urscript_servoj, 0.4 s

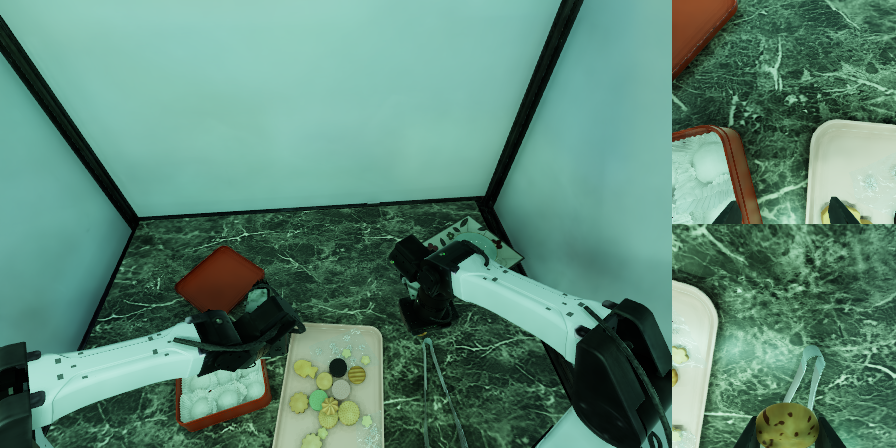R joints 34 97 74 -63 2 22, 272 -238 111, 5 1 -100, 17 -99 0, 33. L joints -58 106 75 -37 -26 -53, 284 86 103, 54 -5 -84, -1 -100 6, 54. Camera -50 -66 813, 67 -1 -74, -5 -100 -3
servoj([0.5893, 1.6978, 1.2877, -1.1034, 0.0297, 0.3758]) # right
rq_move(165) # right
servoj([-1.0112, 1.8530, 1.3100, -0.6543, -0.4525, -0.9264]) # left
rq_move(108) # left

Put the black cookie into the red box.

servoj([0.4277, 1.7614, 1.4095, -1.1111, 0.0309, 0.1923]) # right
rq_move(179) # right
servoj([-1.0770, 2.0704, 1.6547, -0.9713, -0.3658, -1.0957]) # left
